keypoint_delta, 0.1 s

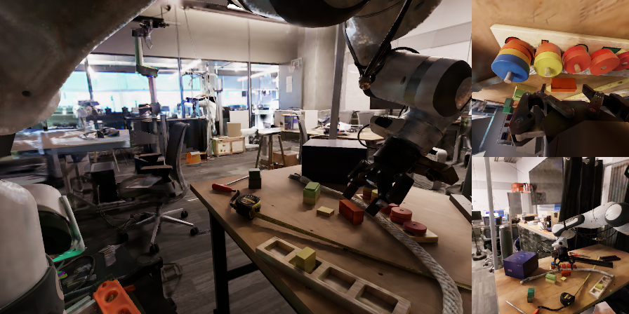R 264 228 495, -60 80 -5, 7 -2 -100, 84. Camera 258, -1 21 98, 100 3 0

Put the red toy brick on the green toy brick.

R493512497502500499500502508
